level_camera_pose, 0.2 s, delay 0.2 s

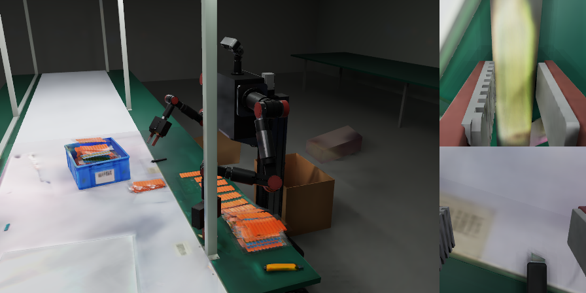R -415 779 2204, -47 80 -37, -62 0 79, 54. L -55 910 1398, -1 100 0, 60 1 80, 19. Base. Head 0 48. Camera 925, 0 34 94, 100 0 0
R396695801453580463438500579054 L486727599499600500560501580019 B500500500 E500500

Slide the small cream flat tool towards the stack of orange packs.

R403702811455581464438500578052 L486727599499600500560501580000 E500499
